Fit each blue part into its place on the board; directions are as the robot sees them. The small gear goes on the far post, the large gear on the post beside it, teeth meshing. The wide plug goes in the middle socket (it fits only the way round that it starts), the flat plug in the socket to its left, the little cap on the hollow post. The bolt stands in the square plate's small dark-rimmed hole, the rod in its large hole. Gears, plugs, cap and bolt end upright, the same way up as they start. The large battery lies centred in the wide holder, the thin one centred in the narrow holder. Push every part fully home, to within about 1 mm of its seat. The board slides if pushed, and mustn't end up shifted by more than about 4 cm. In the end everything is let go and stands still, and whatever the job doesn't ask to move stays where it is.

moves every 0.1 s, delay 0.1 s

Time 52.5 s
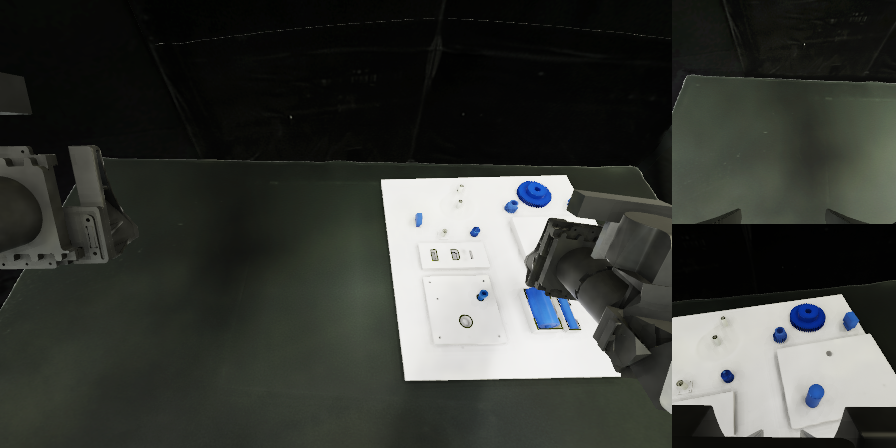C556 R582618312516557581598501480032 L436577301502567575600498499073

R515484515505503499500
R514483514505503499500
R514483514505503498500
R514483513505503498500
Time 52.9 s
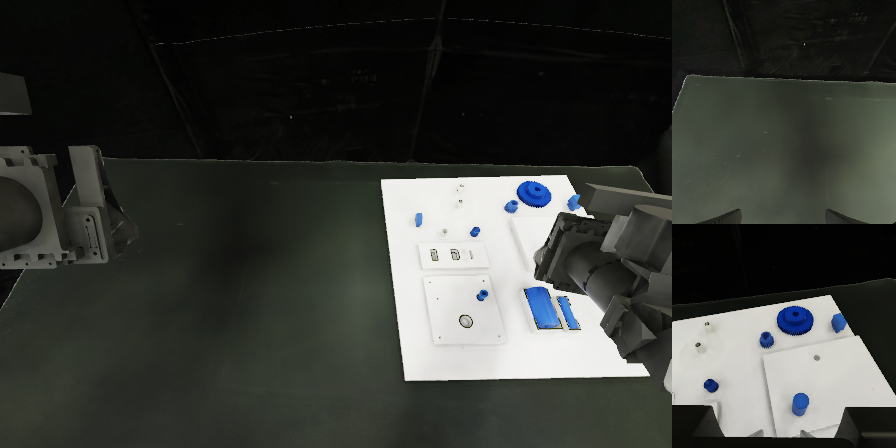C556 R585619314518557580597501477032 L436577301502567575600498499073

R513484513505503498500
R514484513505503498500
R514484512505503498500
R511483511505502498500
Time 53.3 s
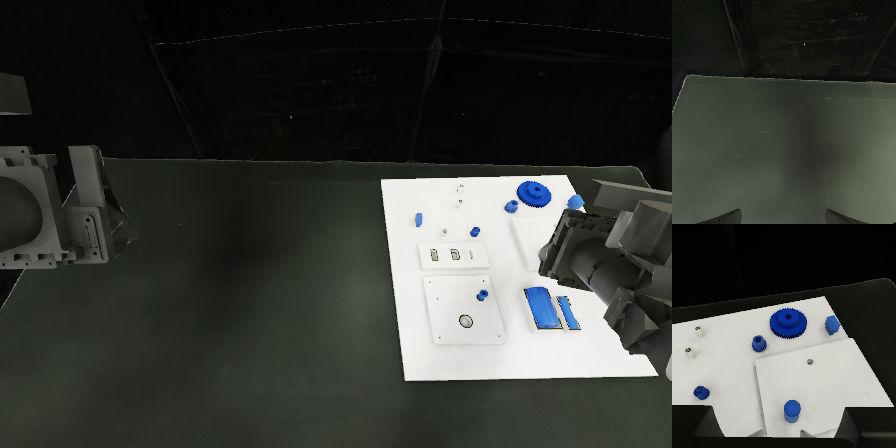C556 R588619315520557579597501475032 L436577301502567575600498499073

R509482510505502498500
R506482510505501498500
R506483509505501498500
R505484509505501498500
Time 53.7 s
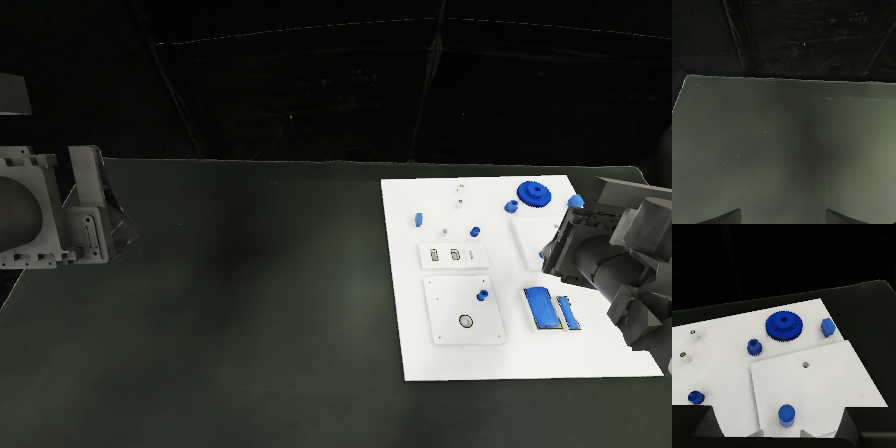C556 R588619315521557580597501474032 L436577301502567575600498499073

R505485508505501498500
R505486508505501498500
R504489506504501499500
R503491504503501499500
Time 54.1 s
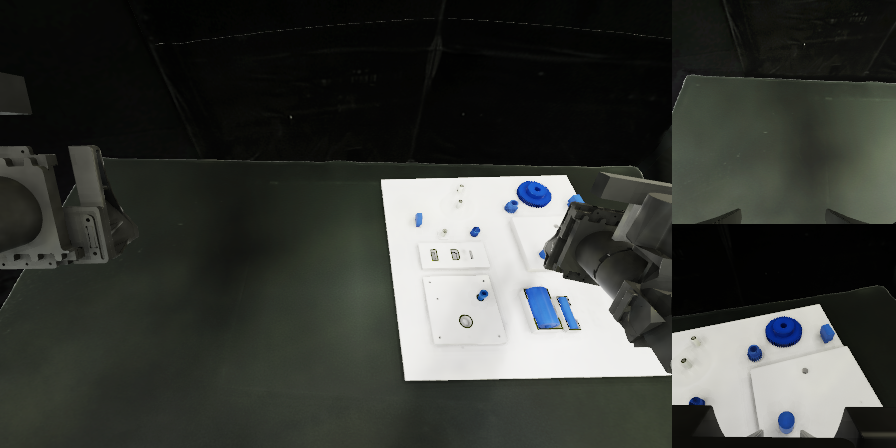C556 R589617316521555581597501474032 L436577301502567575600498499073

R502493503
R501494502
R501495501
R500496501
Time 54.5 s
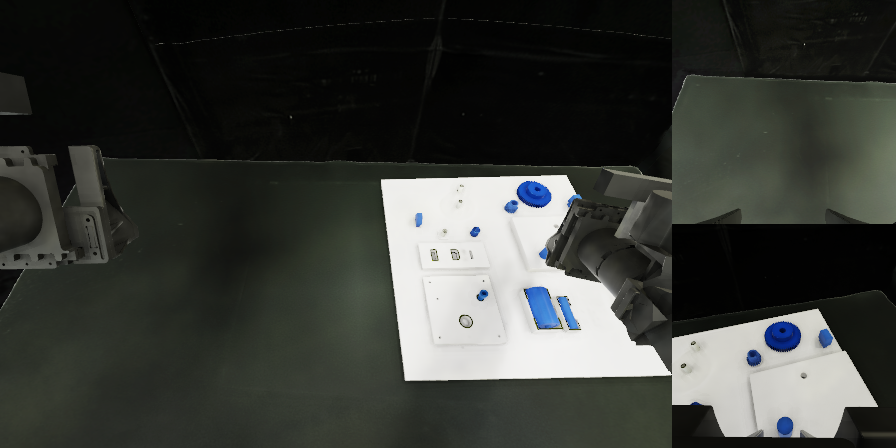C556 R589616317521554581597501474032 L436577301502567575600498499073

R500497500
R500497500
R500498500
hold
hold
